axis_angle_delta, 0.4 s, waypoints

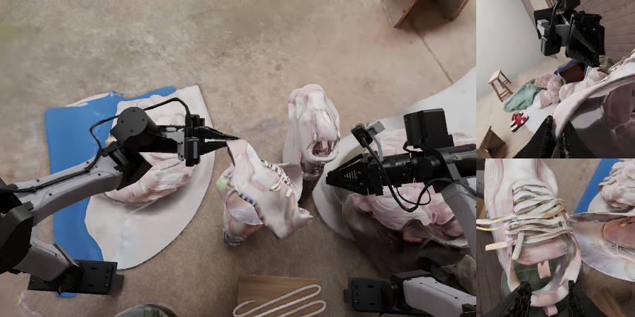R 211 -196 632, -6 91 -41, 55 -31 -77, 28. L 266 9 661, 0 -100 9, -88 -4 -48, 7. Camera -22 -20 1319, 36 2 -93, 6 -100 0

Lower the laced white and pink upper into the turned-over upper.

right position: -0.3 -5.0 0.4; rotation: -0.57 -0.30 -0.77 17.6; gripper: 2.8
left position: -0.8 0.8 -1.9; rotation: 0.00 0.59 0.81 24.4; gripper: 0.0
